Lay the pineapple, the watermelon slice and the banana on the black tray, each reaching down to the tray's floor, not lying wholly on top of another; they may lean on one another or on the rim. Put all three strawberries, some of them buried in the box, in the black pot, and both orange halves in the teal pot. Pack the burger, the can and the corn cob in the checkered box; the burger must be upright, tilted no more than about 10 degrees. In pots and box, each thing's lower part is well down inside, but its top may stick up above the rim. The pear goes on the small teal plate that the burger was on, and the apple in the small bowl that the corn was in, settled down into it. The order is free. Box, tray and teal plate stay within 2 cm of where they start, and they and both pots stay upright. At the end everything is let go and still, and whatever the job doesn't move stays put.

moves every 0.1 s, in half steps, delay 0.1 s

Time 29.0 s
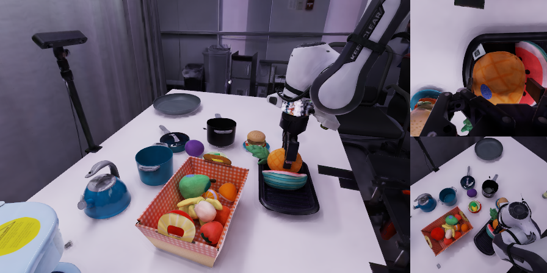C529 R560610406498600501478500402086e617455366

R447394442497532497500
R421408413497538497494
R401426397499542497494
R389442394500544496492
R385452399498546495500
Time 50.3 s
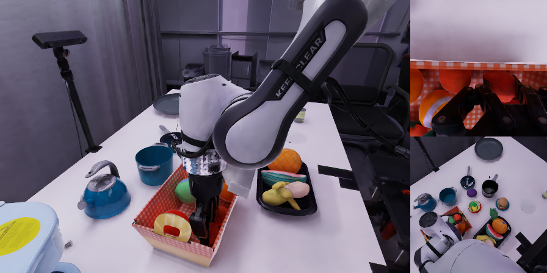C529 R498617343503598483468485407041e587478349

hold
hold
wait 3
R505490502
R509480504
R512462507
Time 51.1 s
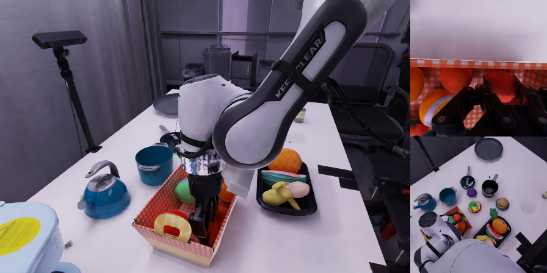C529 R498617343503599483468485407041e587478349

R517442510
R517406510502500501490
R521376507503500503490
R525346518505500504490
R533328530505500504490
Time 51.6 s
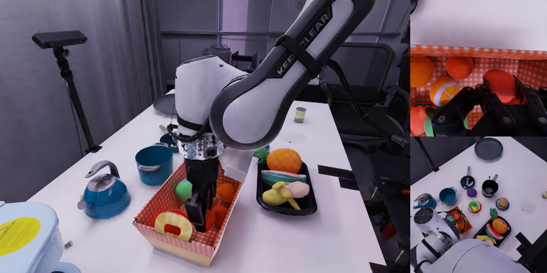C529 R496607345502599484468486406041e591473349

R542338569507500505490
R549356602508500506490
R553402637508498506490
R552442654507496505490
R549476661507496505490
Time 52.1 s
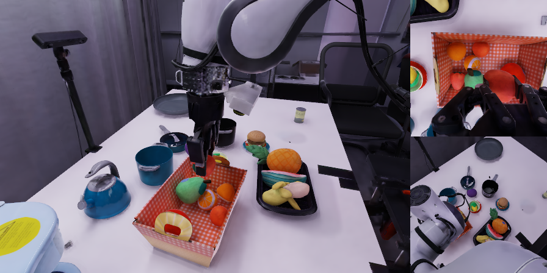C529 R497581362498599490466490406041e602460350

R545496662507496505490
R538500657506494507490
R527500656505494509490
R516500658506494511490
R505502662508494512490
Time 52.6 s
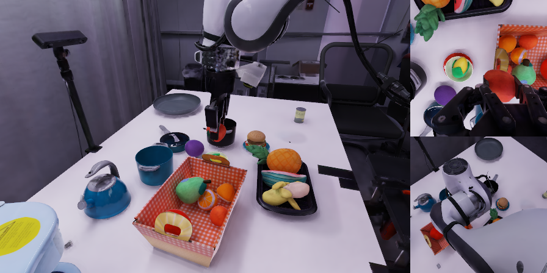C529 R505579395496600494466493406041e606459358

R500506664508494512490
R496508667508494512490
R496510669508494512490
R495512670507494514490
R494530668507494514490
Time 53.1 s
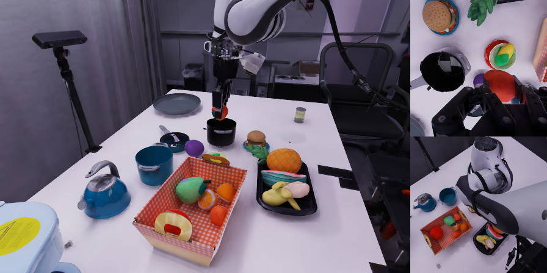C529 R509579427492600500466497406041e605465368

R492548662507494514490
R488584632505494513490
R481616603505496513490
R474622559505496513490
R470614528503496512490
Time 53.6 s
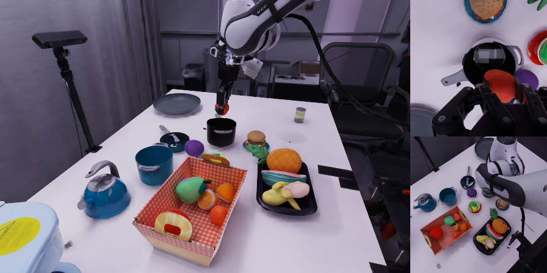C529 R513590454489599505466500406041e603476379

R469588510501496512490
R472564505500496509490
R474540504500496509490
R476528505500496509490
R479514504500496511490
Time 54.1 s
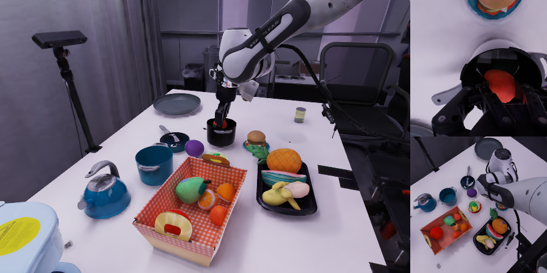C529 R512607456488599505467501406041e599487383

R481506503500496509490
R481500503500496509490
R484496502500496509490
R484496502500496509490
R485498500500496509490
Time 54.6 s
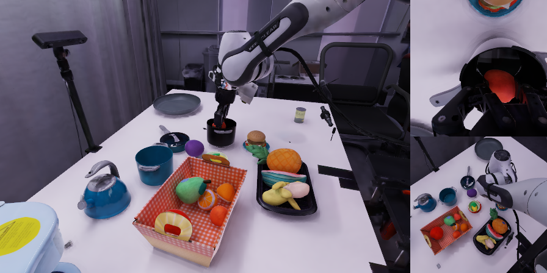C529 R511608456487599506467501406041e598489384

R487500499499498508490
R493502497498498505490
R497502497
hold
hold
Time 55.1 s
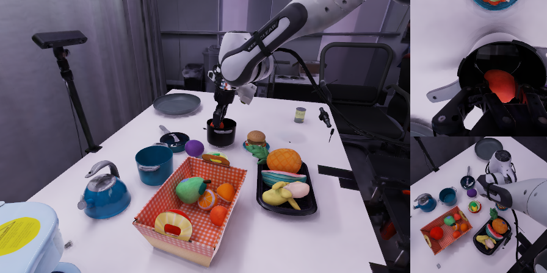C529 R509608456484599506469500405041e598489384

hold
hold
hold
hold
hold
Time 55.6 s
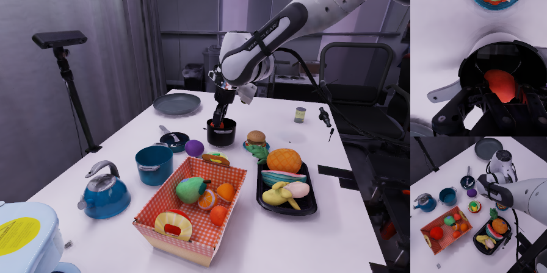C529 R509608456484599505469500405041e599489384

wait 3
R503500499500500500514
R503500499500500500513
R503500499500500500513
R503500499500500500507
hold
